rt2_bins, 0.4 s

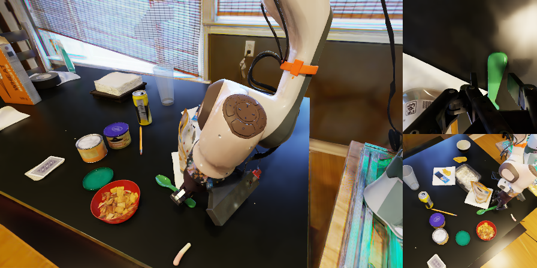R 454 251 23, 43 -4 -90, 12 99 1, 41. Camera 213 501 479, 48 -65 -59, -82 -58 -3

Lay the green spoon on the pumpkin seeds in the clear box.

0 128 128 128 128 128 128 133
